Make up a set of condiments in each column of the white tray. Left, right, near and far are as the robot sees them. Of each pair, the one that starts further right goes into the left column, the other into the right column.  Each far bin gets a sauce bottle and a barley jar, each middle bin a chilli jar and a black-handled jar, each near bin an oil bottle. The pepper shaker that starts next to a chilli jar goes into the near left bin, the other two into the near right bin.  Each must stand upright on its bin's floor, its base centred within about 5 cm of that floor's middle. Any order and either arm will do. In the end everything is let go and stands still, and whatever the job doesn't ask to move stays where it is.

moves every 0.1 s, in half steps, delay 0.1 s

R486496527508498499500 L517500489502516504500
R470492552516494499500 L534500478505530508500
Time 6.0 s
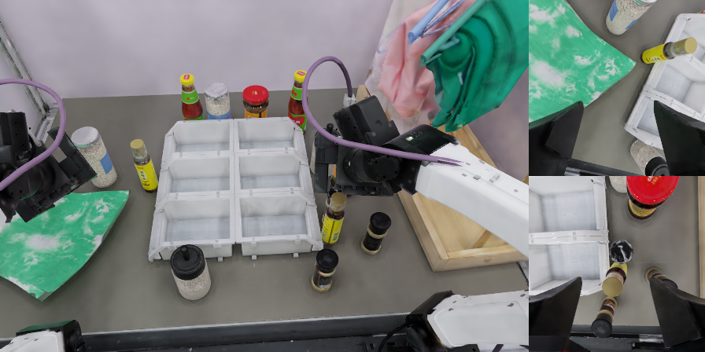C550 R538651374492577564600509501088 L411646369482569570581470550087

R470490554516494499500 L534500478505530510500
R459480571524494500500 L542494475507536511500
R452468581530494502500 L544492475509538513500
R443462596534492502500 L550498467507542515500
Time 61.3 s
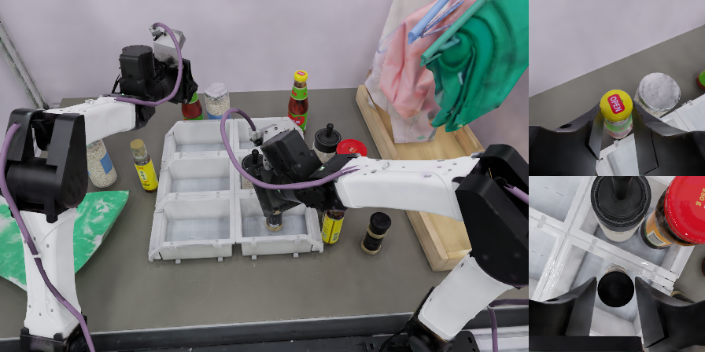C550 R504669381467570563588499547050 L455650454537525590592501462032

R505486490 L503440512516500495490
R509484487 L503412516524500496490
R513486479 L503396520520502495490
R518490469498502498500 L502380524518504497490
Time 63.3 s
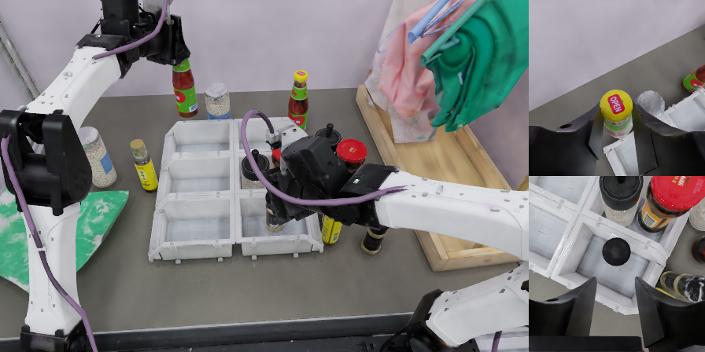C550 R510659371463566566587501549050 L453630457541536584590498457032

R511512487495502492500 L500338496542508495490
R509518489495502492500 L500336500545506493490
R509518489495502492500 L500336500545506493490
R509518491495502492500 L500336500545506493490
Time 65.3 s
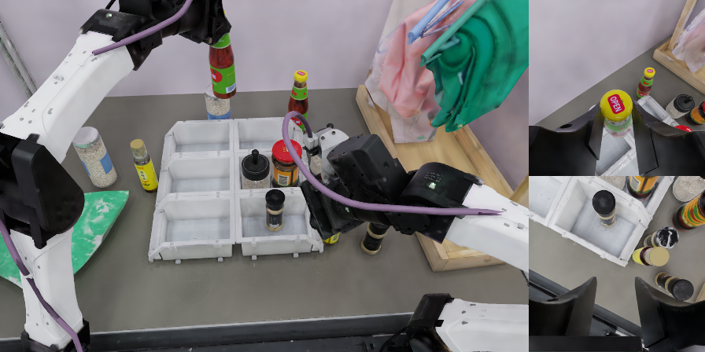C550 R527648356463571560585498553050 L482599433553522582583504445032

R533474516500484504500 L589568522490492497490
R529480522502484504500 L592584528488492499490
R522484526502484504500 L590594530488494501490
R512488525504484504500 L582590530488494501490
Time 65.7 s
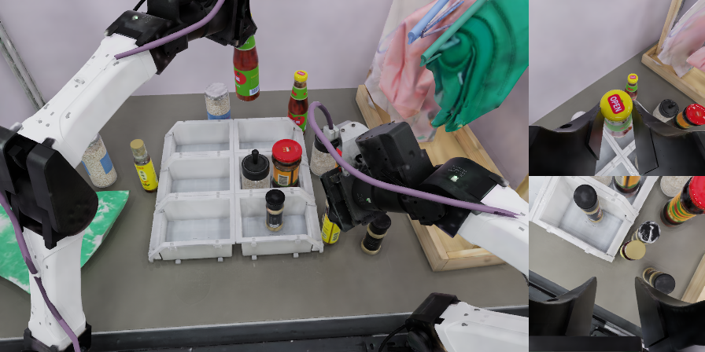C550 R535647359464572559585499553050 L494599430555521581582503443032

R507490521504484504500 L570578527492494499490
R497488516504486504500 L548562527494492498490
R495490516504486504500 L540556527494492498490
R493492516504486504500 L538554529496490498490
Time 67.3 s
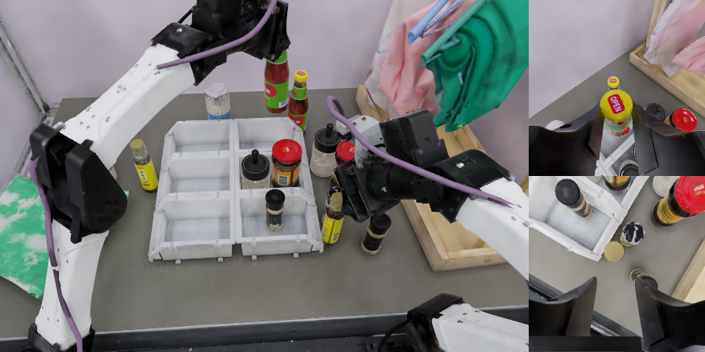C550 R541649363462573556582499558050 L509605430557523579581502441032

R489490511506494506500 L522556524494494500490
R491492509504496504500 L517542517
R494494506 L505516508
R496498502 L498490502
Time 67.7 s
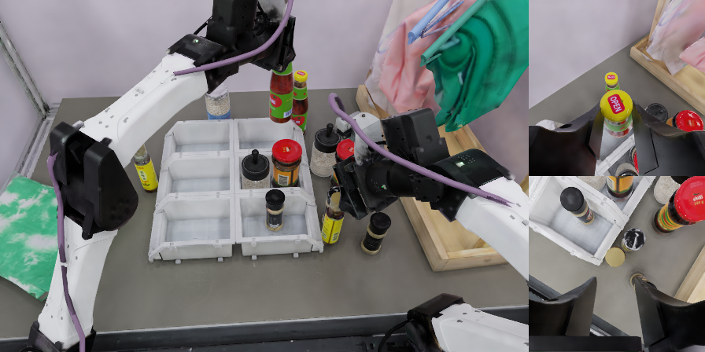C550 R540648365459571557580499559050 L512615433555527579582501443032

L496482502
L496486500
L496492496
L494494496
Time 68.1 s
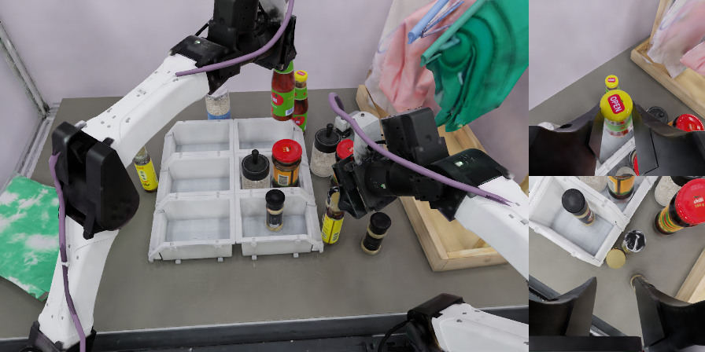C550 R539648365458571557580500560050 L513614433554525580583500444032

L494496496
R498506504500500500509 L494520494
R495516510500502500509 L496548494
R493524514500502500507 L496572494
R491534513 L498574496
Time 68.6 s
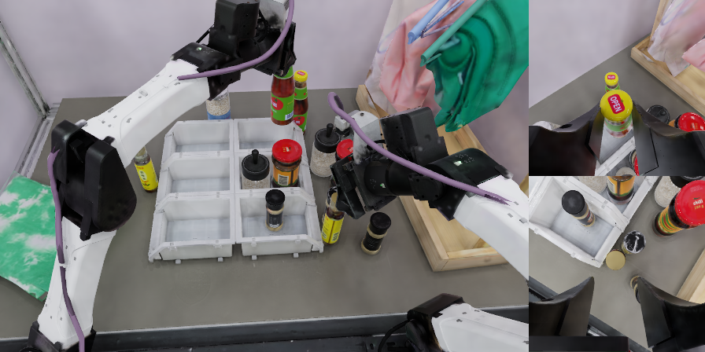C550 R539648366458571557580499560057 L512619433554527580583500444032

R491538513 L498558498
R489536515 L500542500508500495490
R487532515502500500500 L500530502513500493490
R487530515 L500522502513500493490
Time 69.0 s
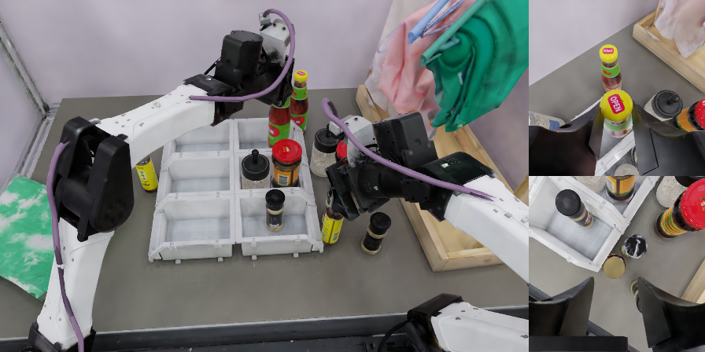C550 R538653368458571556580500560057 L512637433553532578583500444032

R489524509 L498506500513500493490
R491520507 L500504500511500493490
R492518505 L500506500508500495490
R494518504 L500510498506500496490
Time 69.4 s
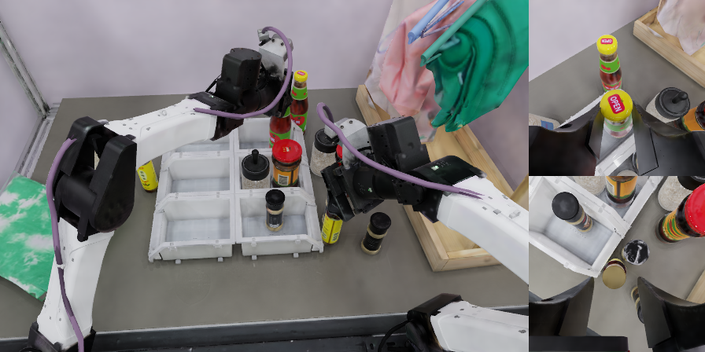C550 R536656370458571557580499560057 L512643433554528579583500444032

R494520502 L500516498
R496518500 L500516498
R496518500 L500518496
R498518500 L502522496
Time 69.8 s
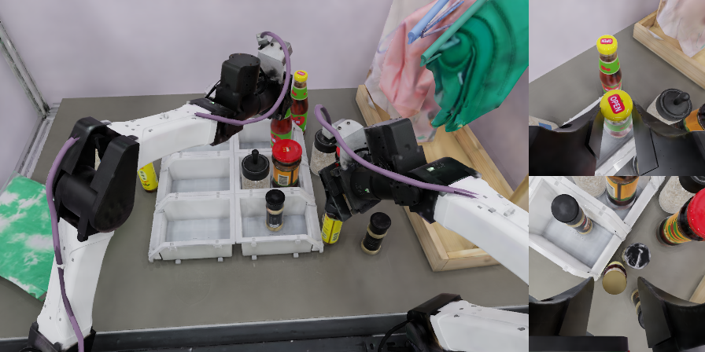C550 R535657370457570557580499561057 L513644433554526580583500444032

R498520500 L502530496
R496520500 L504534494
R496520500 L506538494
R498518500 L506538494
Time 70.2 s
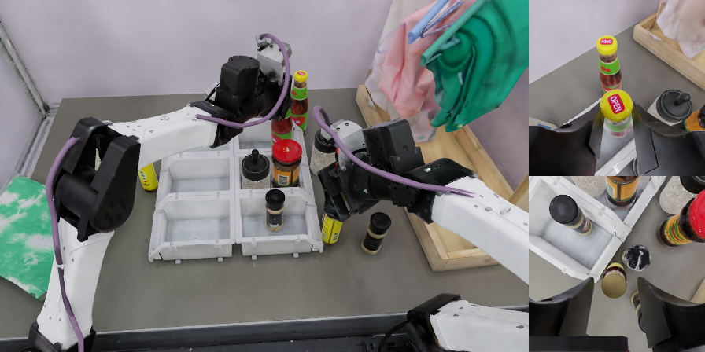C550 R535658371457570557579499561057 L513644433554524580583500444032

R500514498 L506536494
R500512496 L504536494
R500512496 L504538494
R500512496 L504538494
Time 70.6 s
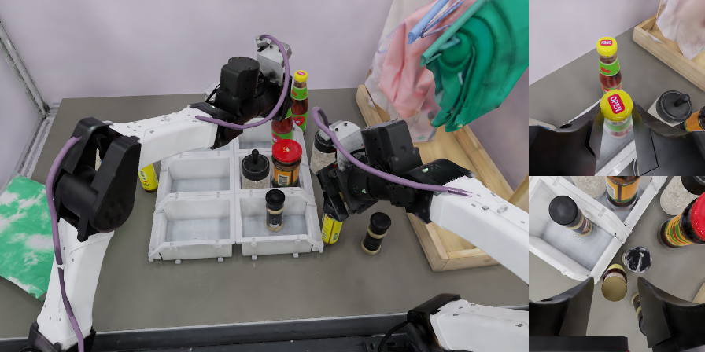C550 R535659371457570557579499561057 L513644433555523581583500444032

R502510496 L504538494
R502508498 L504536494
L504530496
L502524500
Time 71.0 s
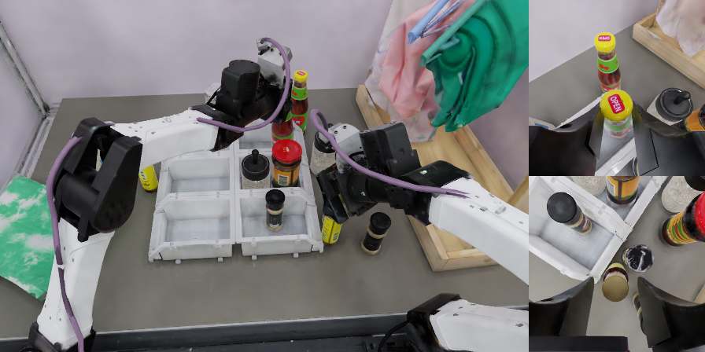C550 R535660371458571557580499560057 L513646432555524580583500444032

L500518502
L498510502
hold
L498496502
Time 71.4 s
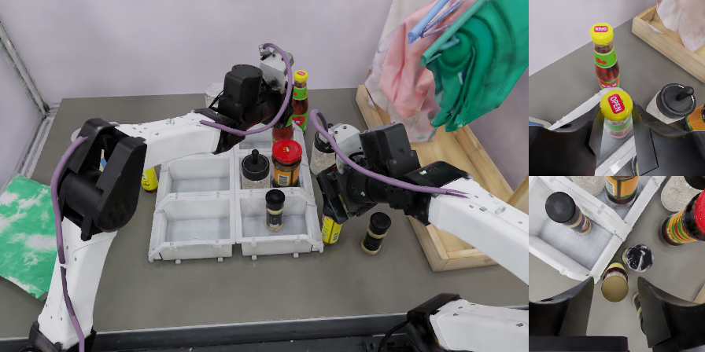C550 R535660371458571557580499560057 L514649432555526580582500443032

L498496502
R500500498500500500460 L498496502502498498540
R500500500500500500460 L498496502502498498540
R500500500500500500460 L498498502500498500540
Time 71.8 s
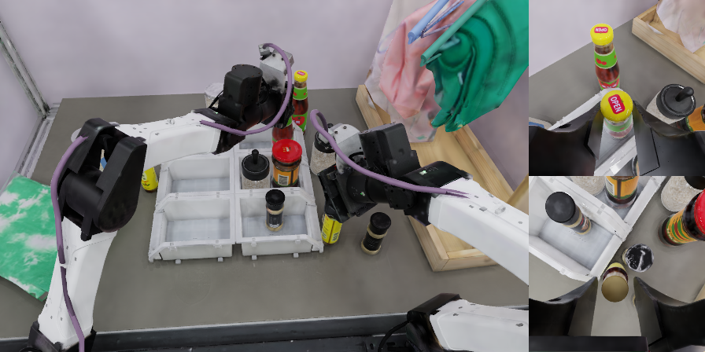C550 R535660371458571557580499560037 L514647433555523580583500444050

R500498500500500500473 L493526491489500507519
R500498500500500500473 L491542487483500511515
R500498500500500500473 L491542487483500511510
L491542487483500511500
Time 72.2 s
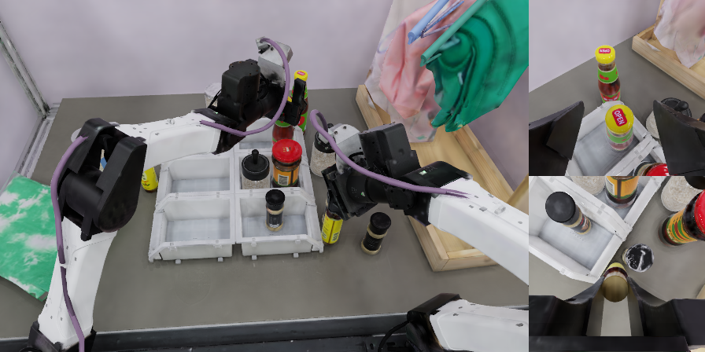C550 R535660371458571557580499560028 L515644434555517582583500444085

L491540487485500511500
L493534489487500509500
R504474494502498502490 L476514474489498507500
R509450489 L457494461492496505500
